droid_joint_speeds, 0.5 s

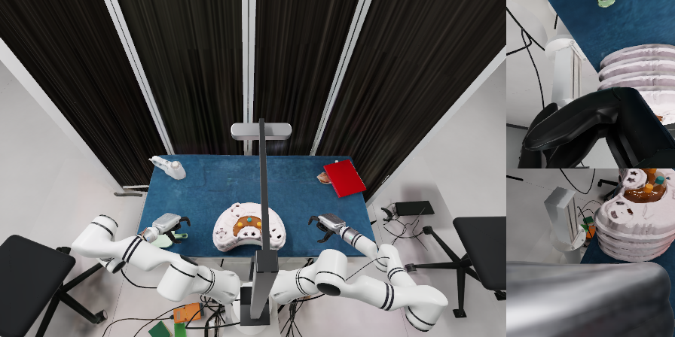R joints -23 -63 62 -106 -8 -31 -87, 249 -268 168, -25 67 -70, 92 39 4, 76, tips -19 81 133, -29 142 144, -35 81 101, -52 80 94, -58 82 63. L joints -31 -44 26 -100 106 74 -27, 237 307 166, -21 -63 -75, 93 -36 4, 73, tips 12 79 137, 23 138 149, 29 81 93, 42 77 76, 60 72 74. Camera -174 23 1278, 56 -1 -83, 1 -100 2

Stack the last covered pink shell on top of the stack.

done
